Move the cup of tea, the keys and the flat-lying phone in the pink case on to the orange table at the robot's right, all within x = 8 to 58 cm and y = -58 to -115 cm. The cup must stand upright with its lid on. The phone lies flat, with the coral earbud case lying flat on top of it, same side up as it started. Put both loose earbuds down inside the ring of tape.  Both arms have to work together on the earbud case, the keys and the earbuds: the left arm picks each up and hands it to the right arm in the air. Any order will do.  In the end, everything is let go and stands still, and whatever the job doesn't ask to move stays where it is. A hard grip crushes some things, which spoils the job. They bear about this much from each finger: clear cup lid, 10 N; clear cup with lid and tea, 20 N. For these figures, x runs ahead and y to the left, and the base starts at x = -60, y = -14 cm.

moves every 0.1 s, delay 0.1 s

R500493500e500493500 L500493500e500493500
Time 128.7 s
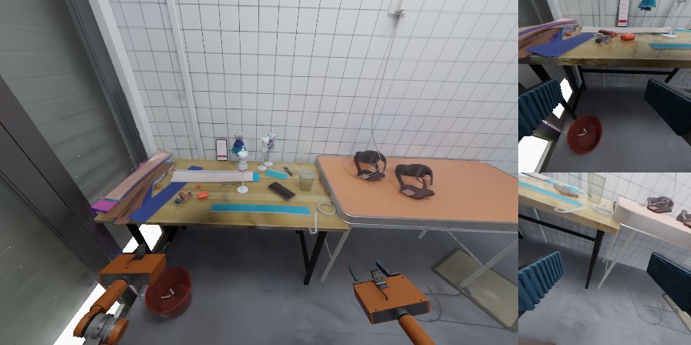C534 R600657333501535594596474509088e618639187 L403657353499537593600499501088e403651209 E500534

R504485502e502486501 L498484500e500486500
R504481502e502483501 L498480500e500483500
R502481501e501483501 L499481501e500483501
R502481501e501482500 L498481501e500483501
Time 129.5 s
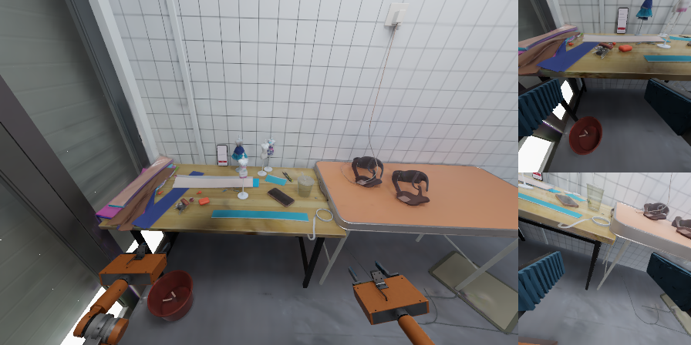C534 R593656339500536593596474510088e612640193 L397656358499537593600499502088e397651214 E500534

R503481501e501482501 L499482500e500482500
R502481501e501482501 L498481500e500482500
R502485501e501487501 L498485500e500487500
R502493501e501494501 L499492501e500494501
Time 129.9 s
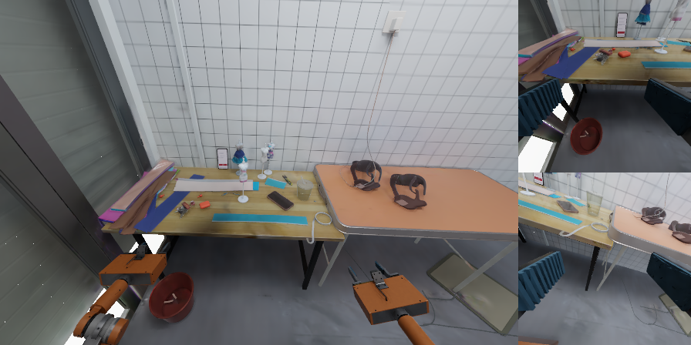C534 R596658337500535593596474510088e615642192 L399658356498537593600499502088e400654212 E500534

R502498502e500497500 L499497501e500496500
R502498501e500497500 L498498500e500496499
R503498501e501496500 L499498500e501496499
R502498501e501496500 L499498500e501496499
R502498501 L498499500
R502499501
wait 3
B505501500
B510501500
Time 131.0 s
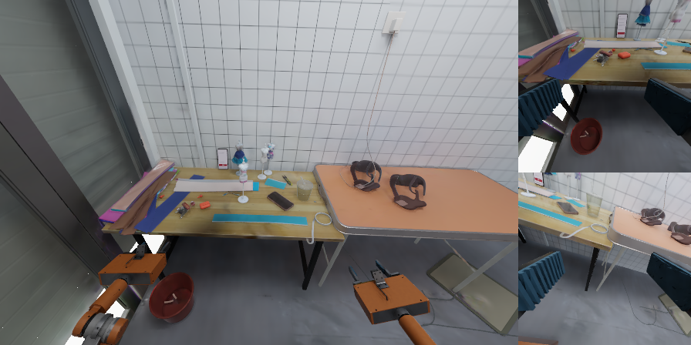C534 R596658337500535594596474510088e615642192 L399658356498537593600499502088e400654213 E500534

B515502500
B518503500
B518503500
B518503500
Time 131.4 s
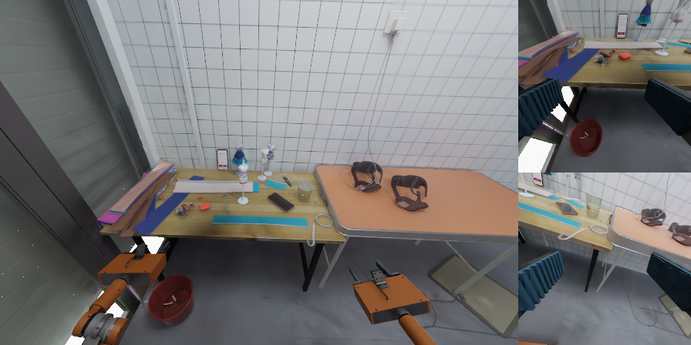C534 R598660336500535594596474510088e617644191 L402660356499537593600499502088e402656211 E500534

B518503500
B518503500
B518503500
B518503500
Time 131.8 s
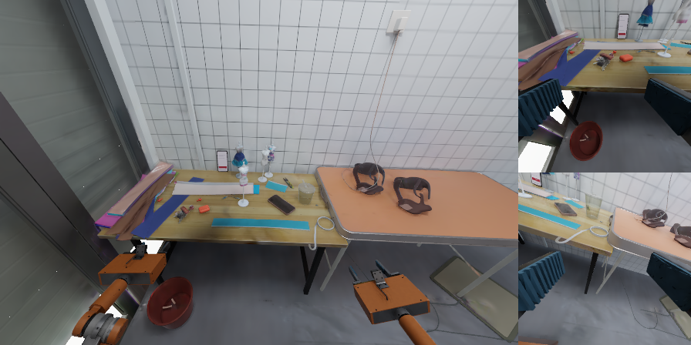C534 R599659337500535594596474510088e618643192 L403659357499537593600499502088e403655213 E500534

B518503500
B518503500
B519503500
B519503500
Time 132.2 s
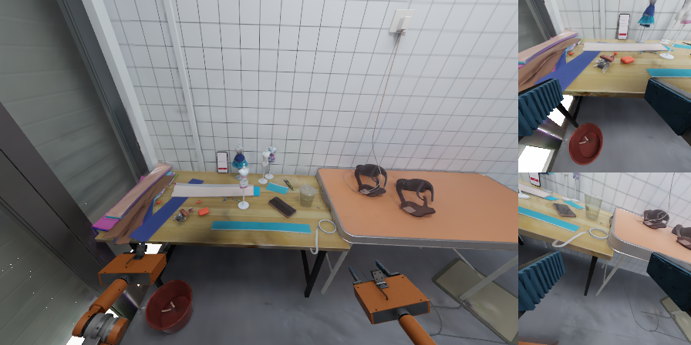C534 R594659341500535594596474510088e613643196 L397659361499537593600499502088e398655216 E500534

B519503500
B518503500
B518503500
B518503500
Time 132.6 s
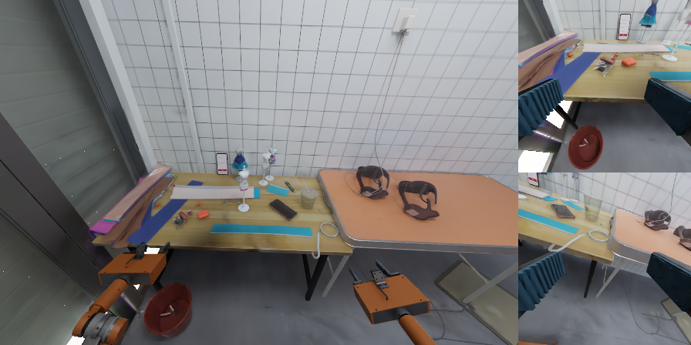C534 R595657335500535594596474510088e614641189 L398657354498537593600499502088e399653210 E500534

B518503500
B518503500
B518503500
B518503500
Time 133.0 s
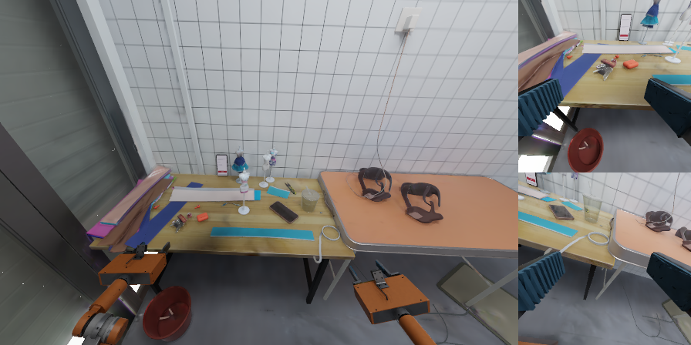C534 R598658336500535594596474510088e617642191 L402659356498537593600499502088e402654211 E500534

B519503500
B519503500
B519503500
B518503500
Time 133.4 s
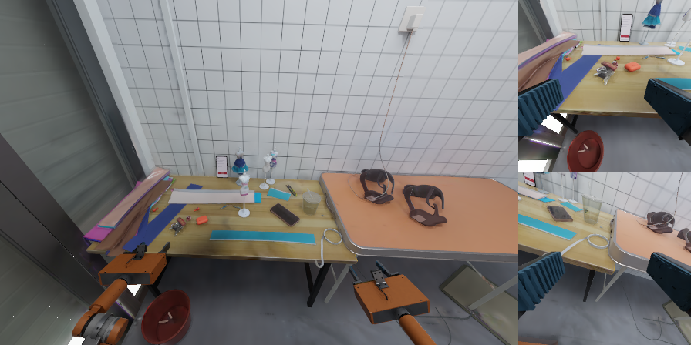C534 R594661338500535594596474510088e614645193 L398662357498537593600499502088e398657213 E500534

B518503500
B518503500
B518503500
B518503500
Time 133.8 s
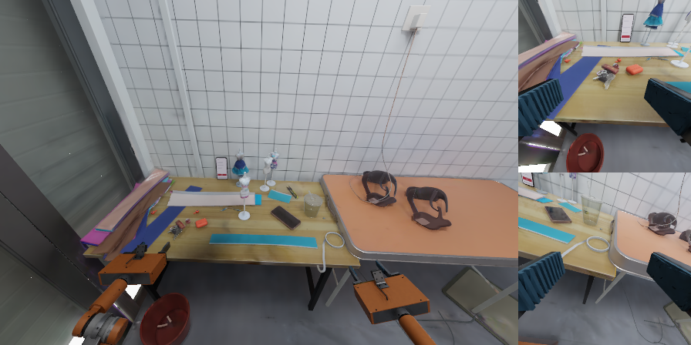C534 R597658339499535594596474511088e617642194 L400658357498537593600499503088e402653213 E500534

B518503500
B518503500
B518503500
B519503500
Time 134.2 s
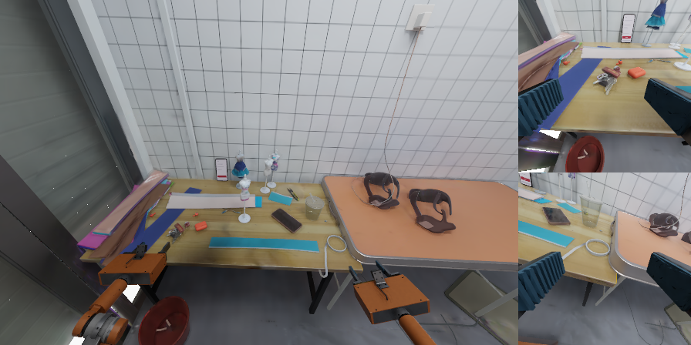C533 R599657338500535594596474510088e619641193 L403657357498537593600499502088e403653213 E500534

B519503500
B519503500
B518503500
B518503500
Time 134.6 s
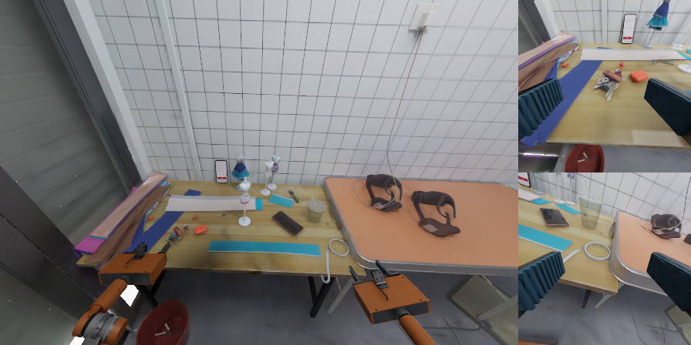C534 R597658340500535594596474510088e616642194 L400658359498537593600499502088e401653215 E500534

B518503500
B518503500
B518503499
B518503500
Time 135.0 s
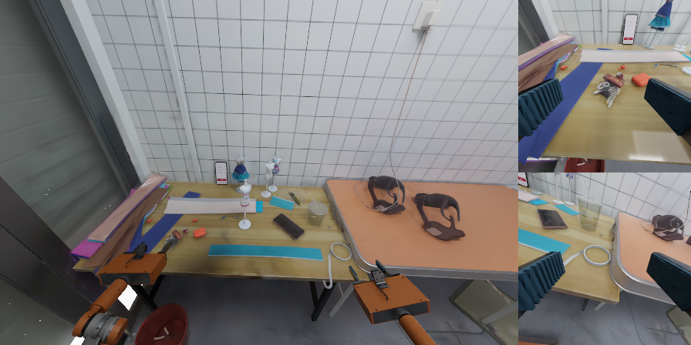C533 R596658339500535594596474510088e615642193 L399658358499537593600499502088e399653214 E500534

B518503500
B518503500
B519503500
B519502500
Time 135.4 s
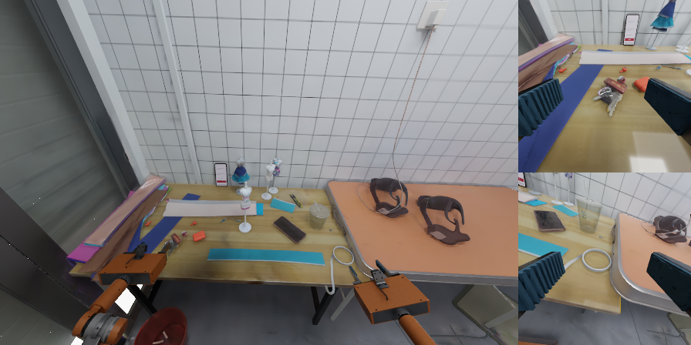C534 R598658338500535594596474510088e617642193 L402659358499537593600499502088e402654214 E500534

B519502500
B518503500
B518503500
B518503500
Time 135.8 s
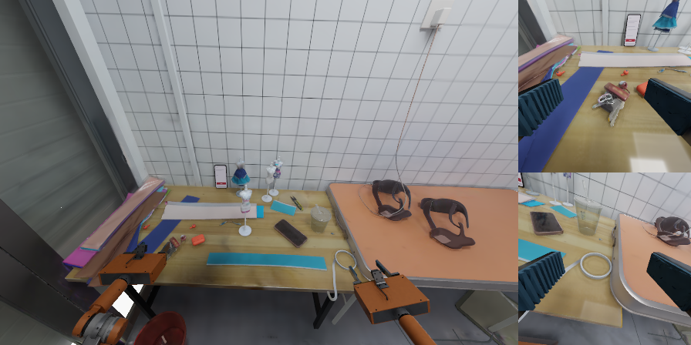C533 R600656338500535594596474510088e619640192 L404656358499537593600499502088e404652213 E500534

B518503500
B518503500
B518503500
B518503500
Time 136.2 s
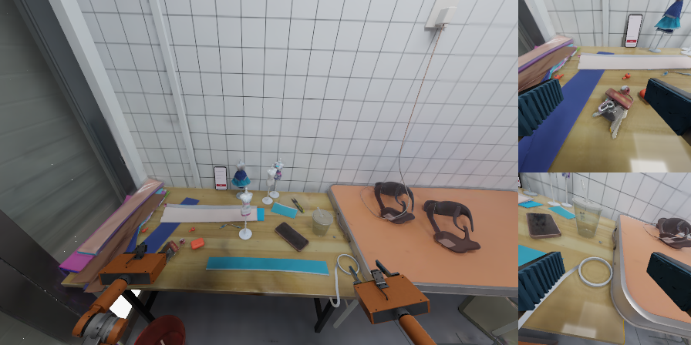C534 R596659337500535594596474510088e615643192 L400659357499537593600499502088e400655212 E500534

B519503500
B519503500
B519503500
B518503500
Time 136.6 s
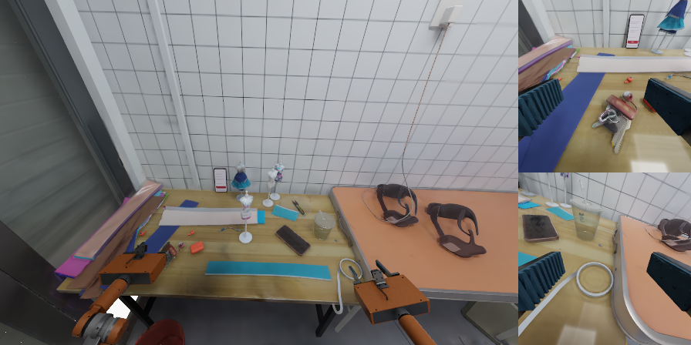C534 R595657336500535594596474510088e614641190 L399658355499537593600499502088e399653211 E500534

B518503500
B518503500
B518503500
B518503500
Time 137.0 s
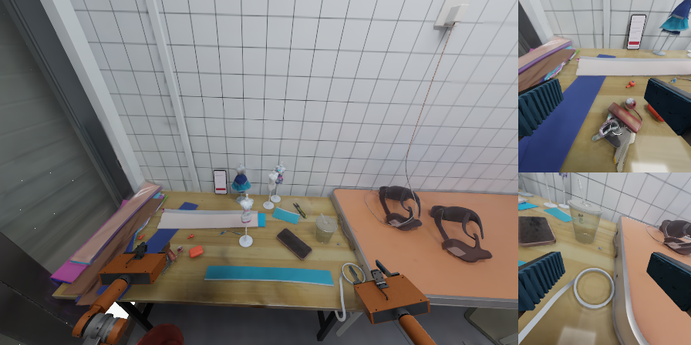C534 R599660338499535594596474511088e620644193 L402660356497537593600499503088e404656211 E500534

B518503500
B513502500
B509502500
hold
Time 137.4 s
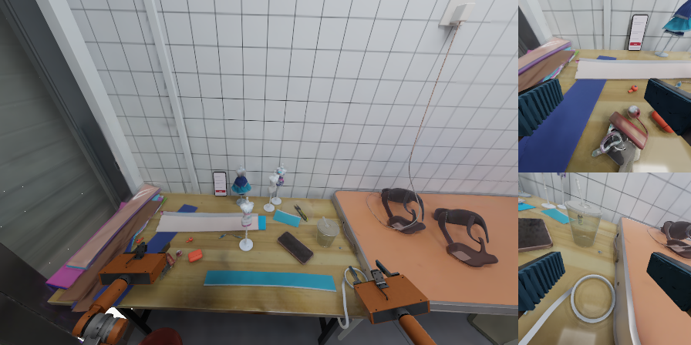C534 R596657336501535594596474509088e614641190 L400657357499537593600499501088e399653213 E500534

hold
hold
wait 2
R492501504497498502500
R484503508494497504500
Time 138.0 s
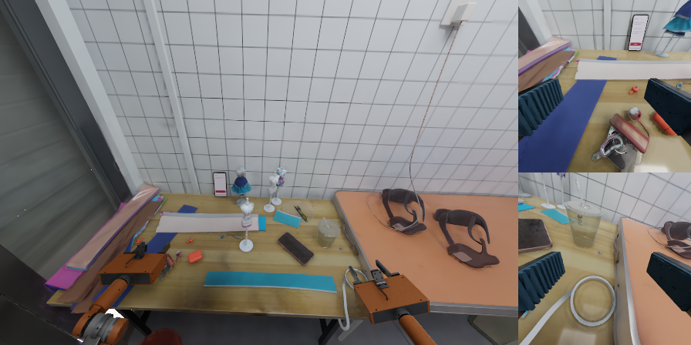C535 R592661336500538593596475510088e611645194 L397660358500537593600499500088e395655214 E500534

R473504515489494506500
R463506519485492509500
R455503526482492509500
R448505530479491508500
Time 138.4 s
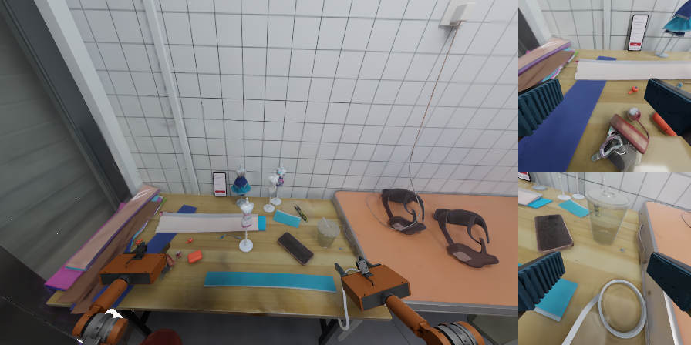C535 R577666343485559579597491524088e611651217 L397660358500537593600499500088e395655214 E500534

R446503534479492506500
R447505533477492503500
R447504535475491497500
R449504536474489491500
